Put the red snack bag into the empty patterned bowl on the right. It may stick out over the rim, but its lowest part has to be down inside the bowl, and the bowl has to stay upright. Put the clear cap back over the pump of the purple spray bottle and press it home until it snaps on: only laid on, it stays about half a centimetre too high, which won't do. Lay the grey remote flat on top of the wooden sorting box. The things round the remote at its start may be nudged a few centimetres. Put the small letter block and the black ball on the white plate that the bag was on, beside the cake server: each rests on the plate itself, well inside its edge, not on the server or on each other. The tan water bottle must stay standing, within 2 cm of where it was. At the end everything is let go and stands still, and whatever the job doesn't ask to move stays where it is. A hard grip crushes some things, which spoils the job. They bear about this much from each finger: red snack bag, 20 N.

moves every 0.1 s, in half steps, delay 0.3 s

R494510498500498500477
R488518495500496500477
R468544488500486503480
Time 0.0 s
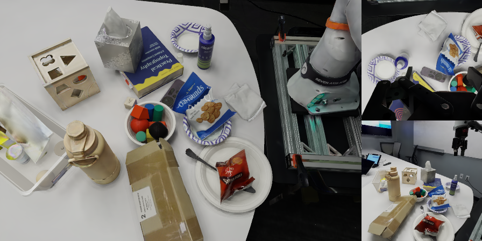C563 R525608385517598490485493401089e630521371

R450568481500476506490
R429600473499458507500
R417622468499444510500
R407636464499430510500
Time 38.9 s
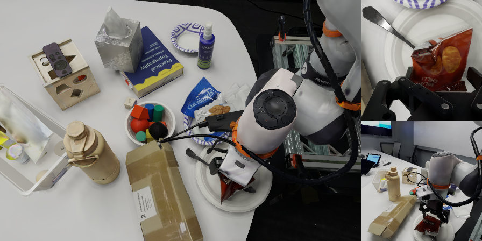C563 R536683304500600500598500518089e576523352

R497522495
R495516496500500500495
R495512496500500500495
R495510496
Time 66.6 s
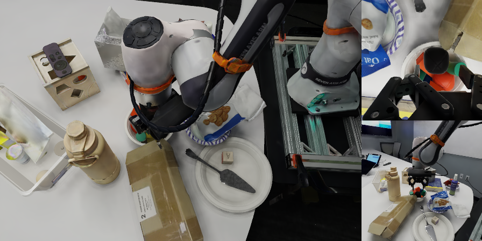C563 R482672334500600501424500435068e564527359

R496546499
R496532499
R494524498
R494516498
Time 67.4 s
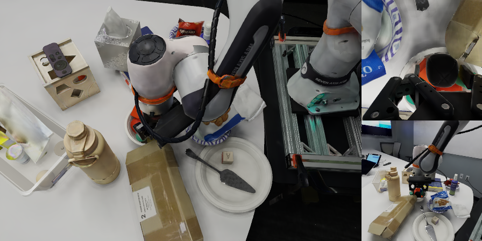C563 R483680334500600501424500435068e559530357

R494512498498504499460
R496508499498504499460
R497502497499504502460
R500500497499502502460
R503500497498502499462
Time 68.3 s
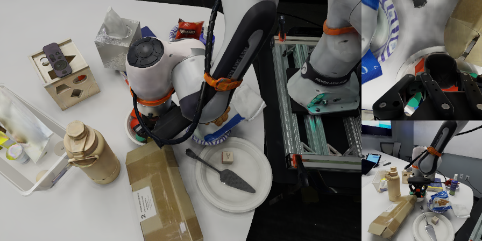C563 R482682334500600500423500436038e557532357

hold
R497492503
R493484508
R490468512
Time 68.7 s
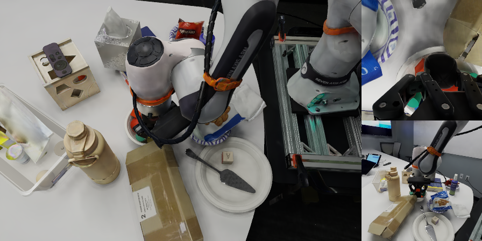C563 R482682334500600500423500437038e557532357

R488454516
R493438518
R500426516
R523418507501494498490
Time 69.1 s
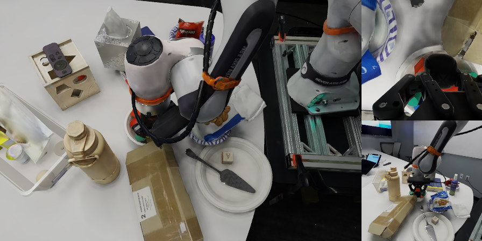C563 R480681335499600500422499437038e558531358

R544412501501490498490
R588428487503488497490
R627446475503484497490
R665470463503480497490
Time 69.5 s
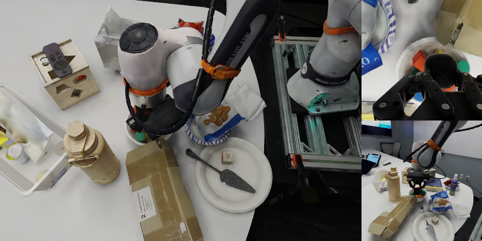C563 R479673335499600499422499438038e563528359

R685486454504480498490
R691496451502480501490
R688500451502480504490
R684500456502480504490
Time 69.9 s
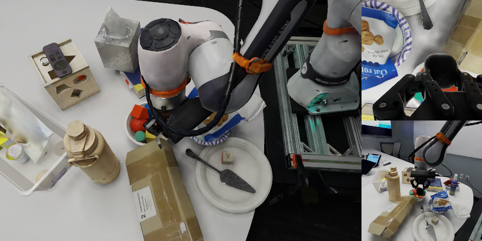C563 R497669328502600499427501432038e573523360

R681500456500482506490
R670508457500484506490
R663518459500486506490
R630536469499488504490
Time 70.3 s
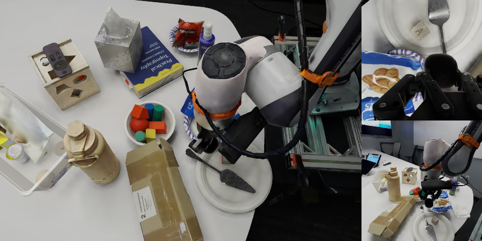C563 R524672318503600500435502424038e584519360

R599552480499492504490
R556554493
R528556501
R511552502
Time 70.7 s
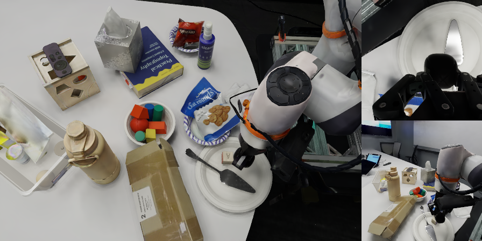C563 R545677310501600500441501420038e588519358

R502548504
R497542503
R496536499
R497524495
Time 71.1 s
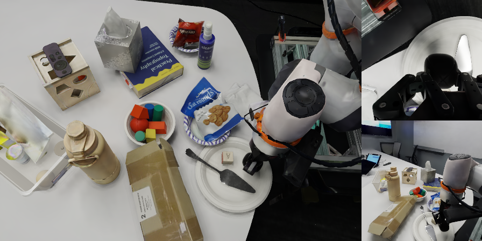C563 R550684311500600500441500419038e582521354

R498514496
R497506497
R497500497
hold
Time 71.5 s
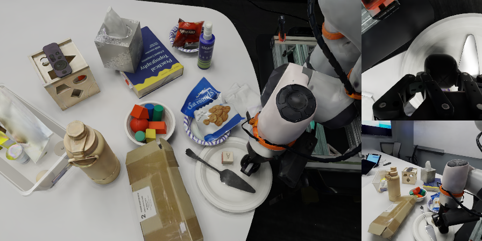C563 R549689311501600500440501420038e577523351

hold
hold
hold
hold
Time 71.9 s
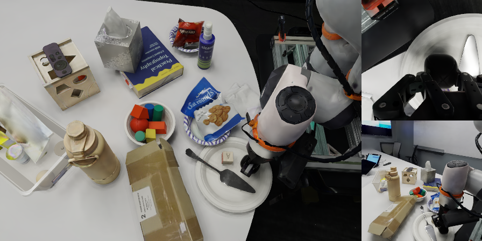C563 R549689311501600500441501419038e576524350

hold
hold
hold
hold
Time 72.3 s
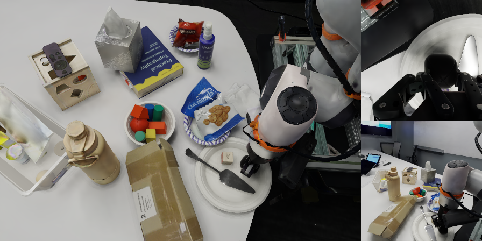C563 R549689310500600500441500419038e576524350

R502500501500498500530
R502500501500498500530
R502500501500500500530
R500498503500500500523
R500488503500500500513
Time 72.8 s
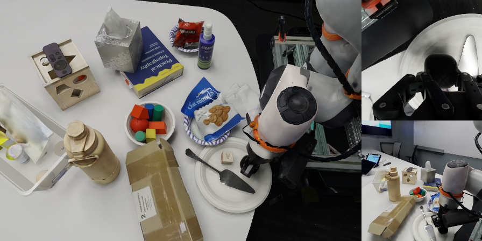C563 R549689310500600500442500419046e576524350

R500480500
R498462499
R496448502
R490424502
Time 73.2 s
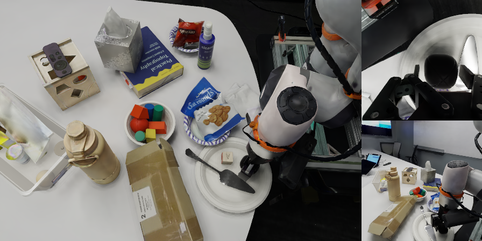C563 R549689310500600500441500419068e577523350

R486408504
R478388494504496501500
R469374484504496501500
R466378476
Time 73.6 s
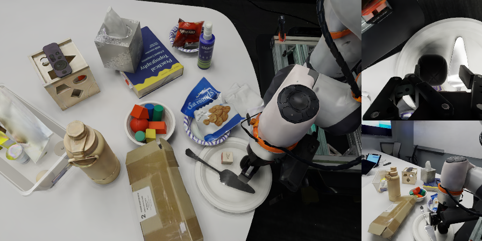C563 R548682307501600498440499420068e583521354

R468388470
R481416476
R494442482501496496500
R507468492501496493500
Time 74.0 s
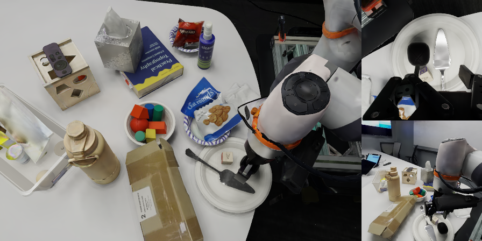C563 R541666302498600500440499420068e595517360

R514482499501496493500
R517490502501496493500
R519490503501496493500
R519490503501496493500
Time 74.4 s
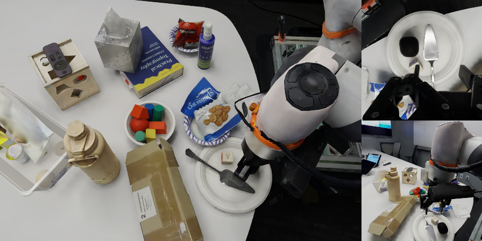C563 R538660300497600500440498420068e600516363

R517490502501496493500
R513490501
R507492501
R503494503
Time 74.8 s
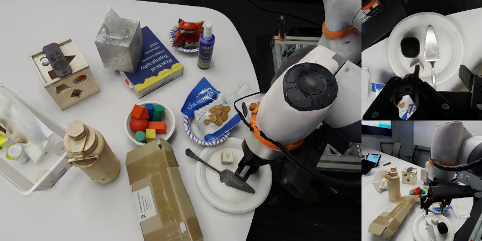C563 R539660300499600500441500420068e600516363

R499498504
R499502504
R496504505
R499504504
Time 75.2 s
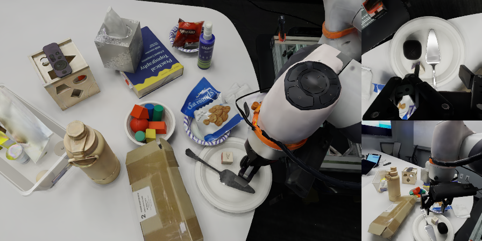C563 R540658300501600500442500419068e602516364

R500504503
hold
hold
hold
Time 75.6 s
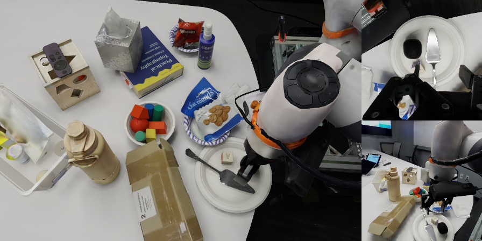C563 R540658300501600500441500419068e602516364

hold
hold
hold
hold
